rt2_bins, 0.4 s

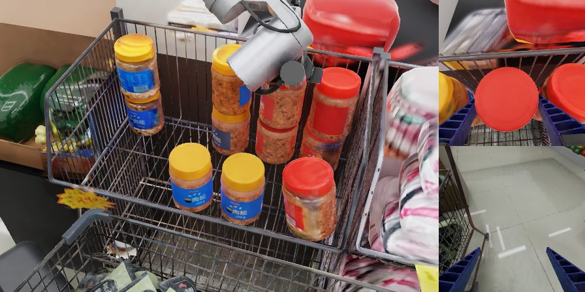R 441 -212 225, 81 14 -56, 17 -98 2, 103. L 137 713 233, -37 68 -63, 88 48 0, 87. Camera 593 70 792, -50 50 -71, 70 71 0

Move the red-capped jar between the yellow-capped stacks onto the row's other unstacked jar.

0 128 128 128 128 128 128 0 128 129 129 129 128 127 71
